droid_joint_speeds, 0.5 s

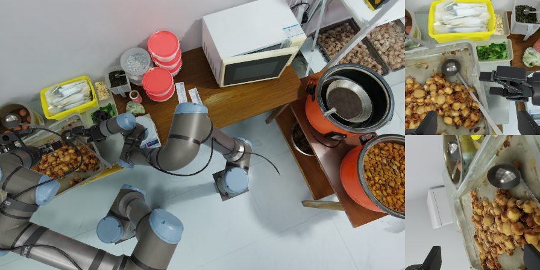R joints -32 -125 -100 21 110 90, 458 339 232, 18 90 -40, -22 -36 -91, 88. L joints -46 -55 -109 -86 71 41, 379 367 425, 48 -1 -88, -1 -100 1, 88. Camera 0 -135 1242, 25 -9 -96, -35 -94 0

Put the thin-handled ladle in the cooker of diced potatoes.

[-0.08, 0.39, -0.67, 0.27, 0.36, -0.05, 0.00, 0.00, 0.00, 0.00, 0.00, 0.00, 0.00, 0.00]
